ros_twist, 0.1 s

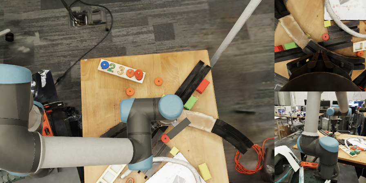R 535 36 88, 0 0 -100, -90 -44 0, 1. Camera 394 -101 1181, 6 25 -97, 98 -22 0

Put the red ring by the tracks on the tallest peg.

twist: {linear: {x: -0.006, y: -0.123, z: -0.020}, angular: {x: -0.01, y: -0.02, z: -0.20}}
gripper: {position: 0.000}
